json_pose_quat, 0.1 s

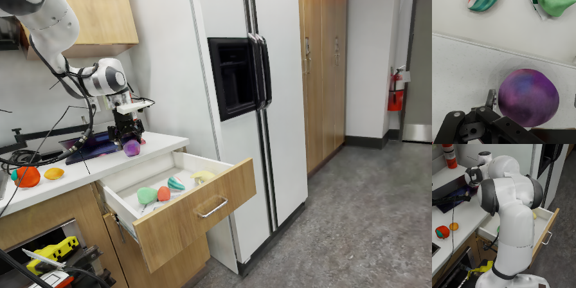R 482 456 241, -3 -1 -100, -97 -24 3, 88. Camera 185 -437 458, 62 73 -29, 72 -68 -15
{"arm": {"position": [0.482, 0.456, 0.241], "rotation": [0.012, 0.788, -0.616, -0.010], "gripper": 0.088}}

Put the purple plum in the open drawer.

{"arm": {"position": [0.487, 0.460, 0.220], "rotation": [0.000, 0.787, -0.617, -0.001]}}
